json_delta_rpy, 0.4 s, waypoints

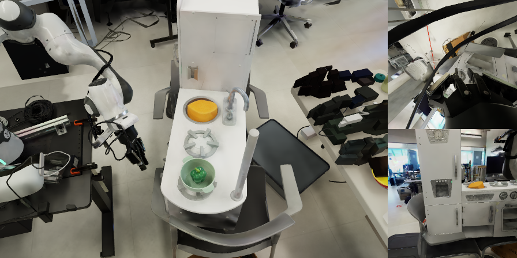R 587 -207 254, 32 -54 -78, 18 84 -51, 35. Camera 677 -799 1190, 10 61 -78, 99 -16 1

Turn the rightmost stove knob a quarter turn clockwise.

{"arm": {"position": {"x": 10.0, "y": -1.2, "z": -6.6}, "rotation": {"roll": -4.5, "pitch": -1.2, "yaw": -1.1}, "grip": 0.41}}
